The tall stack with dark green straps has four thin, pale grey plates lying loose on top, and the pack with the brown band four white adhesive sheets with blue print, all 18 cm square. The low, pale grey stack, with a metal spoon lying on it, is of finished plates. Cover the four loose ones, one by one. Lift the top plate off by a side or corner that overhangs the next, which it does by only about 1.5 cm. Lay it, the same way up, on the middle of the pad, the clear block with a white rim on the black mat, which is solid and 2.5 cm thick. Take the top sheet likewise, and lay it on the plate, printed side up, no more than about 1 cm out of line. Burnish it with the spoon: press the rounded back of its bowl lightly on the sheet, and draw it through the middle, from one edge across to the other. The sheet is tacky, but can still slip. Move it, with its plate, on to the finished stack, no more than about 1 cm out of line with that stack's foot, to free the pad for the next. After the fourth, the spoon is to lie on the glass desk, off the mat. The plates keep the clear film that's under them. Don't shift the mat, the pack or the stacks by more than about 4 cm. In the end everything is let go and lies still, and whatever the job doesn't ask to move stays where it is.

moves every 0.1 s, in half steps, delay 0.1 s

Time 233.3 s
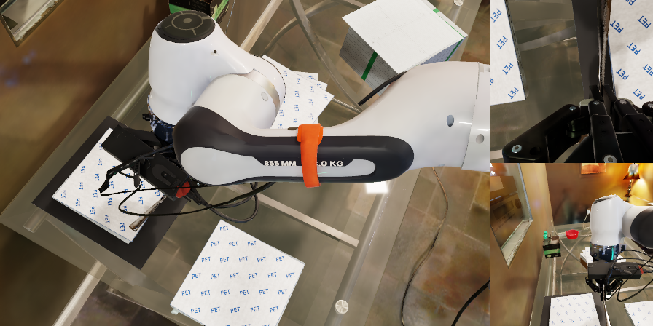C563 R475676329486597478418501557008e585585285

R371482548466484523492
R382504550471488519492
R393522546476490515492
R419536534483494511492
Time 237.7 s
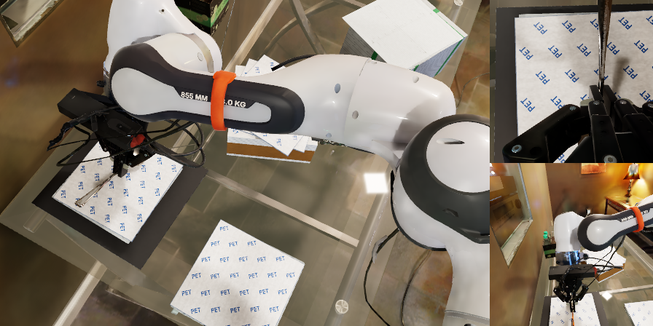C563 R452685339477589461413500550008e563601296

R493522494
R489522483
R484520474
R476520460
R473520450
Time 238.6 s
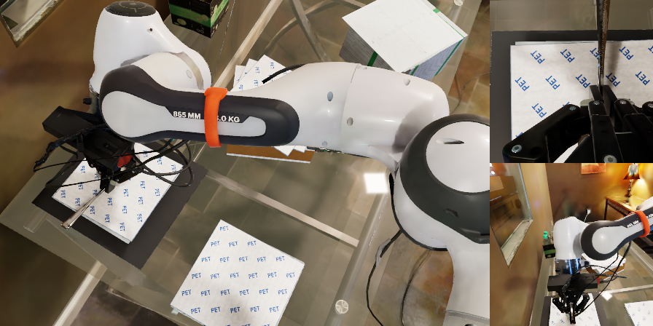C563 R446686330475588460413498549008e563601296

R469508439
R468508442
R468510443
R469512450502502495492
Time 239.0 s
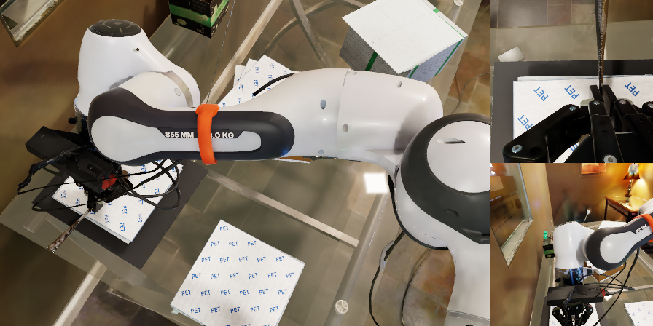C563 R441686319475588459413499549008e563600296

R475512467504502494492
R477510472504502494492
R478510476505502496492
R478510476505502496492
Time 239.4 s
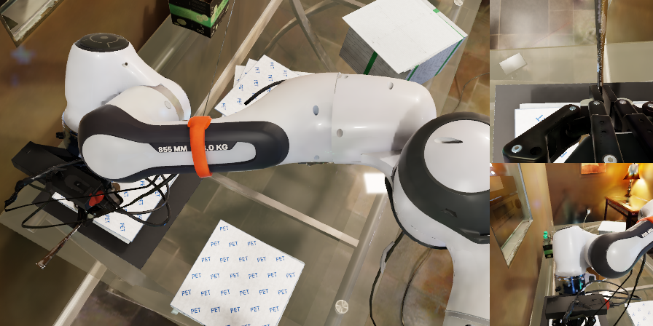C563 R438686314476588458413499549008e562599296

R481512484505502496492
R482512487505502496492
R482512487505502496492
R482512485505502496492
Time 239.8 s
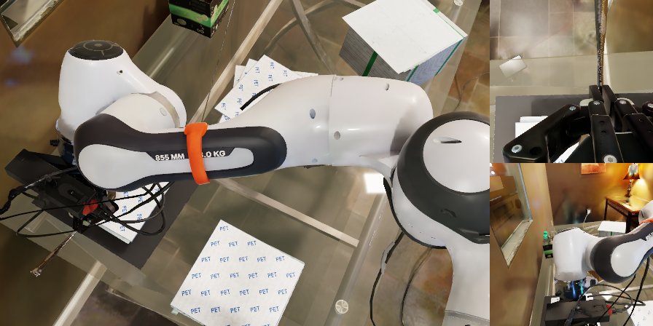C563 R437686311476588458413499549008e562599296

R482512487505500496492
R482512487505500496492
R480512486505502496492
R483514489505502496492
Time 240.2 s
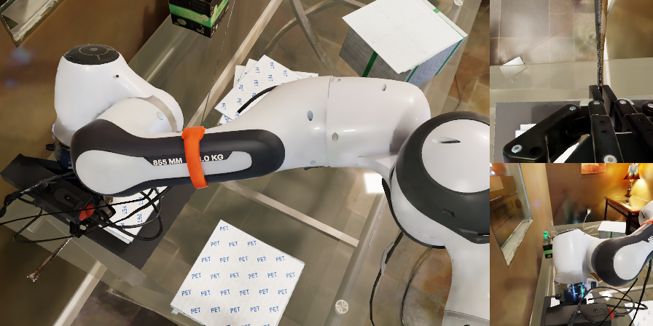C563 R436686309476588458413499549008e561599296

R485514495505502496492
R489514498505502496492
R490514502505502496492
R490514502505502496492
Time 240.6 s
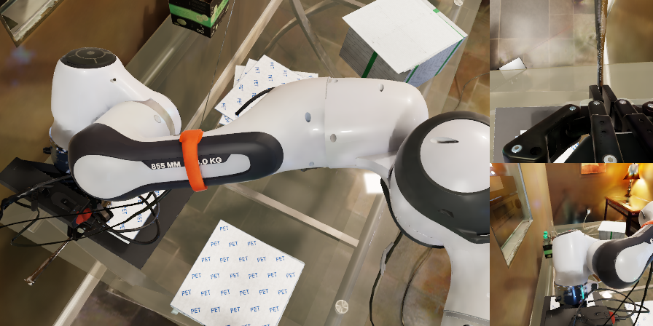C563 R435686308476588458413499549008e561599296

R490512502505502496492
R490512502
R490510502
R500500500500500500492
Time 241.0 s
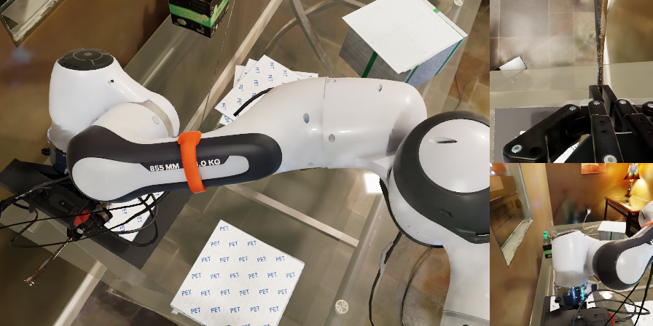C563 R435687308476588459413500549008e561599296

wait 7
R500498500
R500496500
R503484501
R505472502
R522456507
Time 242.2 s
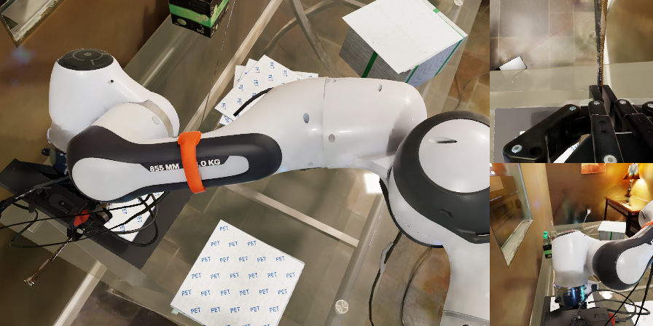C563 R435686308476588459413499549008e562598296

R536442512502502499492
R572438522505504496492
R605442531506508493492
R637456541511512490492
